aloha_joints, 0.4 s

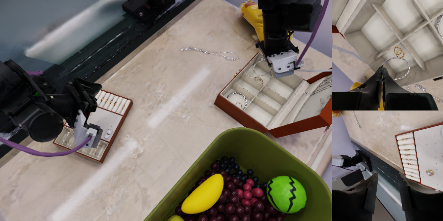R joints 5 73 40 -35 -46 23, 211 -154 125, 20 74 -64, -5 -64 -76, 39. L joints -6 123 99 -38 -2 41, 507 287 80, 47 -1 -89, -64 -69 -33, 2. Camera 543 -255 622, -30 34 -89, 75 66 0
[-0.104, 2.153, 1.735, -0.658, -0.033, 0.721, 0.03, 0.083, 1.275, 0.706, -0.607, -0.804, 0.393, 0.45]

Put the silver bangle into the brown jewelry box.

[-0.101, 2.168, 1.669, -0.576, -0.030, 0.722, 0.00, 0.083, 1.275, 0.706, -0.607, -0.804, 0.393, 0.45]
